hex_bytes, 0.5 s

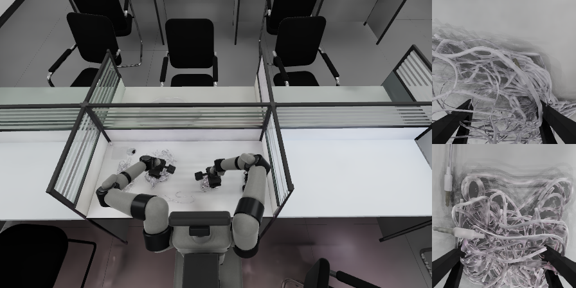R -17 1284 586, -17 99 -4, -21 0 98, 73. L -331 1278 637, 0 100 0, -24 0 -97, 63. Camera 1302, 1 83 55, 100 -1 0

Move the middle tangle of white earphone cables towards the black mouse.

8717FA5F880980380744181B8064BC7F68067FE5F1
